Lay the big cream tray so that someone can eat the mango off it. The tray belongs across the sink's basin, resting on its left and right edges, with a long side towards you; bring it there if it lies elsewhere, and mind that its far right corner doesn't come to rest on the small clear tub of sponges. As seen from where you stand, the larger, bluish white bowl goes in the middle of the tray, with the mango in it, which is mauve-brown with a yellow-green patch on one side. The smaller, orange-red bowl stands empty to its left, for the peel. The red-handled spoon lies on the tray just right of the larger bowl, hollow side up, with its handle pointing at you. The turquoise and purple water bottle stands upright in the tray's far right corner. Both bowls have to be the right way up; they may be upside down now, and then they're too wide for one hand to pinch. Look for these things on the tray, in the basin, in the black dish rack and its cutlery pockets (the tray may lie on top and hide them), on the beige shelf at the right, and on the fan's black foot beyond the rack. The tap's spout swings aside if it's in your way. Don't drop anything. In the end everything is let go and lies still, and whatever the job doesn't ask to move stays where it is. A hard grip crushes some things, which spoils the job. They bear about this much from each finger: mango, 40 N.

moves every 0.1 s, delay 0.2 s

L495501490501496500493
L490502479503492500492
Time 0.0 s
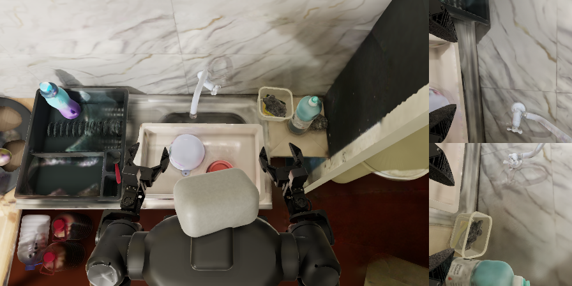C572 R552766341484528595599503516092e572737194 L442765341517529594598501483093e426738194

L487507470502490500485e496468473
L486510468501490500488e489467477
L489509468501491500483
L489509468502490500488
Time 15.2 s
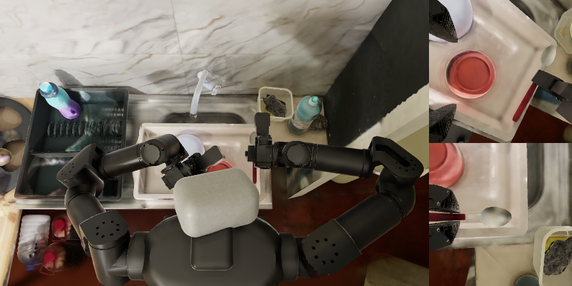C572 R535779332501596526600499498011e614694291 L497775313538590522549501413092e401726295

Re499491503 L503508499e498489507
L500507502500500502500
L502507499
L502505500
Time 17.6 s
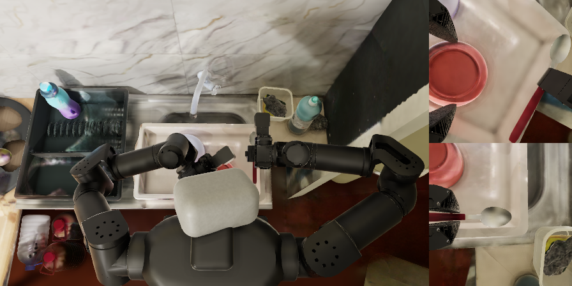C572 R534779332501596526600499498011e613692291 L505792317537591521549500413092e407730297

L501501499500500500476e500496503
L499500501500500501480
L497503499499500501488
L497503499500500501488
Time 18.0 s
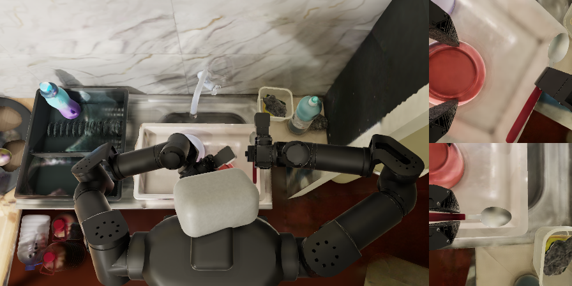C572 R534779332501596526600499498011e613692291 L506792318538590521549500413081e408730297

L497503499500500501488
L497503499
L497503499
L497503499
L497503499
L497503499
L497503499
L497503499
L497503499
L497503499
L497503499
L497503499
L497503499
L497503499
L497501499
L497499499
L497488500
L497477501501501500490
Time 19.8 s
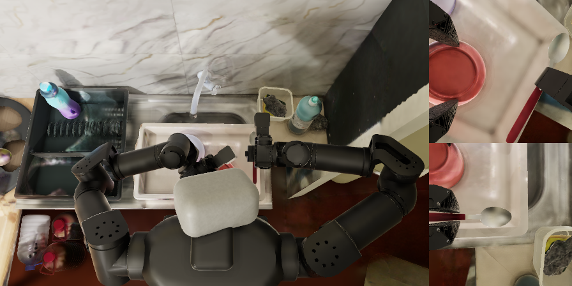C572 R534779332501596526600499498011e613692291 L506792318537590521549500413081e408729298

L496468511505501497490
L493465518508500495490
Re499493502 L493472516508500495490
Re499492502 L492473516509500494490
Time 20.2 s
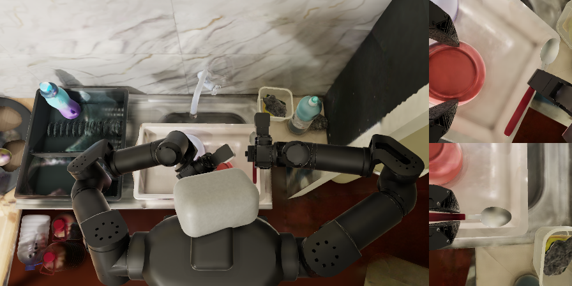C572 R534779332501596526600499498011e613692291 L504784319539589523548501413081e405726299

L490470518510500493490
L488470520511500494490
L486471518513501492490
L484472515515501490490
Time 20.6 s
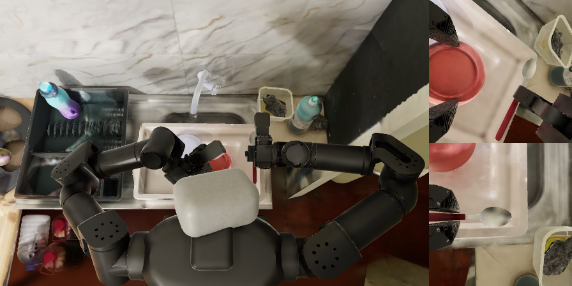C572 R534779332501596526600500498011e613690292 L500773326545583534549509413081e397722294

L480481508516500490490
L480489501516501491490
R489503499 L479498492514502491490
R479506498e484500519 L479501490514501491490
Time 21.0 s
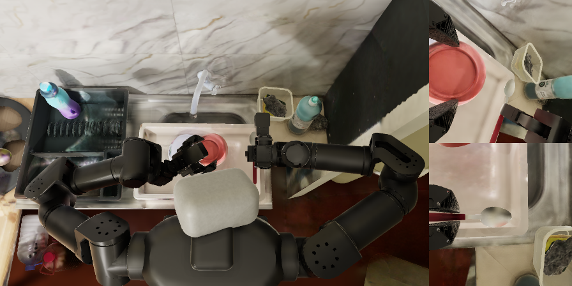C572 R535779332501596526600499498011e613690293 L494764333556566551550522416081e382718281

R472509496e478503524 L477507487513501492490
R471509497499500500490 L479507487512501492490
R470510498 L477509489512501492490
R470510497 L477508492513501491490
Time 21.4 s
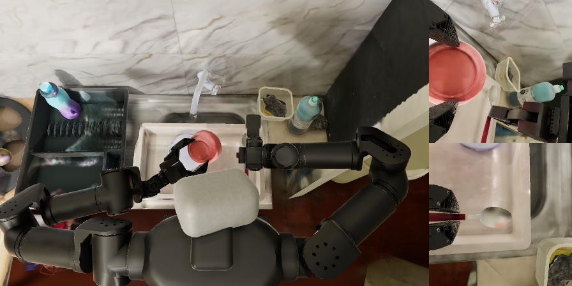C572 R526781331501596526600500498011e606691299 L487761332565543563553535422081e370707261

R472513497 L476509490513500492490
R473516498 L477507488513500492490
R482523499 L478505483513500491490
R491529499e483511508 L477505481514500491490
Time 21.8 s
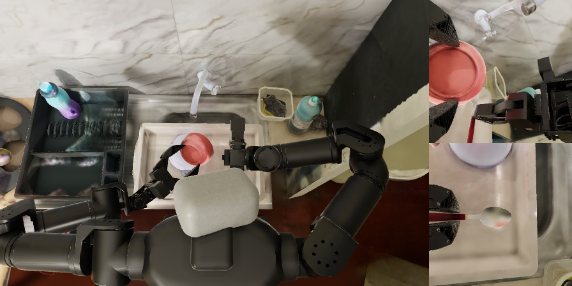C572 R514786330500597526600500498011e596696307 L479761328570519569557544430081e367703254

R499530498e489508505 L480505476514501491490
R501525499 L480504474513500492490
R502520500 L483503476511500493490
R501516500 L486503478509501493490
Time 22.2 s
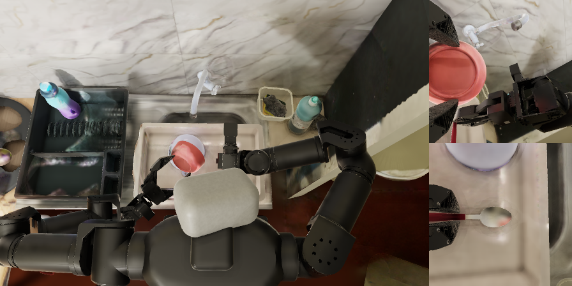C572 R510796329500597526600500498011e590700310 L471761319571495570562551440081e368707252

R501509500499501500520 L493502488505500496490
R500504500499500500520 L498502497
R501502500500500500517 L500498501
R500501500500500500507 L500497501
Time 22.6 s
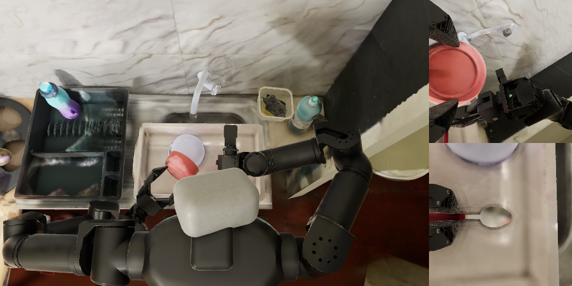C572 R510801329500597525600500498018e589702310 L467762312571483568565553445081e370712251

L500498501
L500498501
L501498501
L501498501
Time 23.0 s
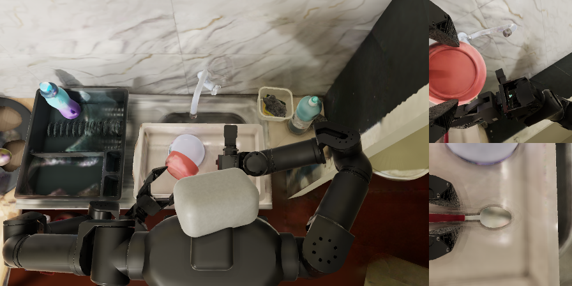C572 R510801330500597525600500498029e589702310 L466762312571482568565553446081e370712251

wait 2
R500486497
R500473494
R496464496500499505500
R494462496500499509500
R497474499500499507500
R495482500499498511500
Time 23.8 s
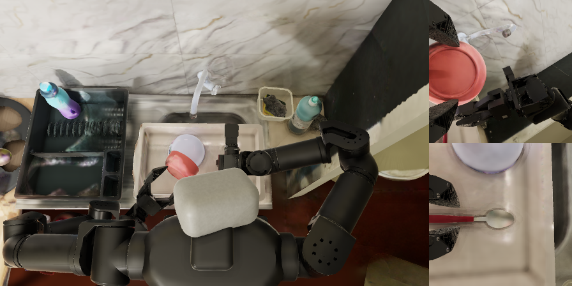C572 R509791326497597523600504498029e593699308 L467762312571482568566552446081e370712251

R493484500498497516500
R494482502498497519500
R493483502497497519500
R494484502497498518500
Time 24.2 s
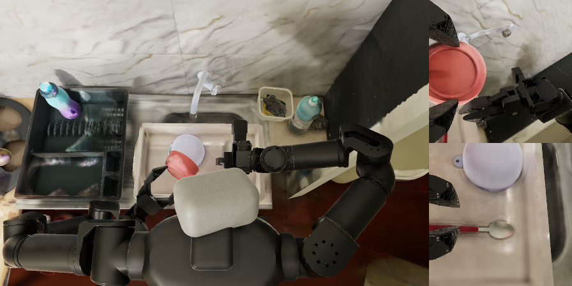C572 R506784325477595519597523503029e603695302 L467762312571482568566552446080e370712251

R494484503498498519500
R494484502497497519500
R495485502497497518500
R495485504497498518500e511506483
